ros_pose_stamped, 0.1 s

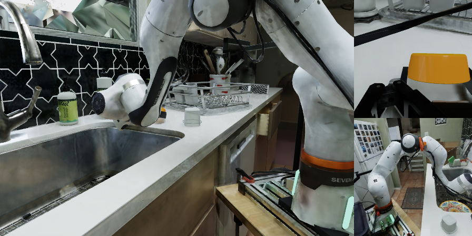R 589 287 263, 67 -70 -25, -72 -69 0, 75. Camera -414 515 459, 93 -30 -20, -30 -95 0
pose: {position: {x: 0.5888, y: 0.2871, z: 0.2630}, orientation: {x: 0.728, y: -0.313, z: 0.561, w: 0.240}}
gripper: {position: 0.0749}

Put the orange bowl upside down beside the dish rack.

pose: {position: {x: 0.5743, y: 0.2955, z: 0.2249}, orientation: {x: 0.765, y: -0.331, z: 0.507, w: 0.220}}
gripper: {position: 0.0343}
